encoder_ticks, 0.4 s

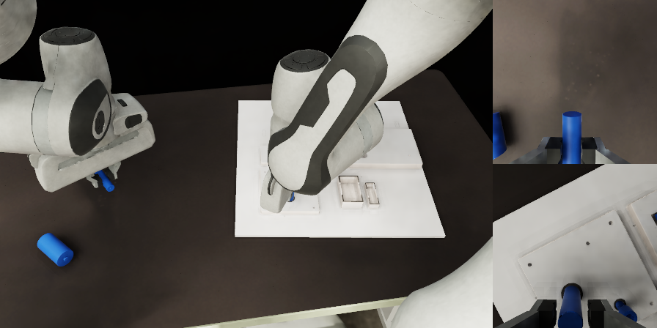R joints -10 24 19 -142 -29 163 25, 441 -136 48, 0 -1 -100, 83 -55 0, 24. L joints -17 15 10 -144 1 157 4, 459 202 95, -2 5 -100, 54 -84 -6, 13. Camera -107 5 716, 68 -7 -73, -10 -99 0
1936,2322,2266,427,1714,3905,2329,24,1853,2219,2162,413,2062,3833,2093,13

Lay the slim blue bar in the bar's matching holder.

1828,2188,2384,374,1863,3833,2200,24,1737,2245,2124,471,2121,3783,1980,0
